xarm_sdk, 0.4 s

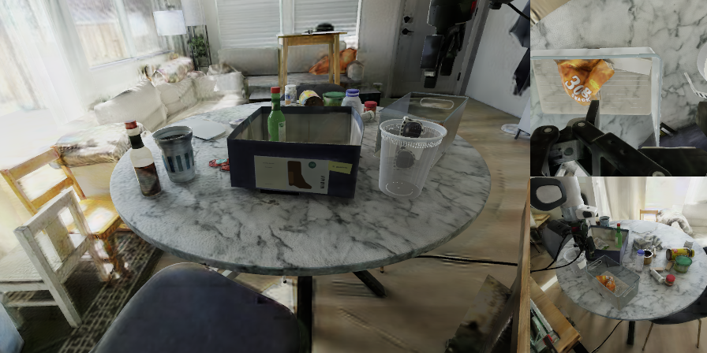R 373 -142 204, -3 -13 -99, 10 99 -13, 88. Camera 245 569 339, 59 -64 -49, -76 -65 -6
arm.set_servo_cartesian([373.2, -142.1, 204.1, -172.5, -0.8, 174.2])
arm.set_gripper_position(848)

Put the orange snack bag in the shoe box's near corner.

arm.set_servo_cartesian([382.2, -235.3, 165.9, -163.1, 0.0, 156.4])
arm.set_gripper_position(846)
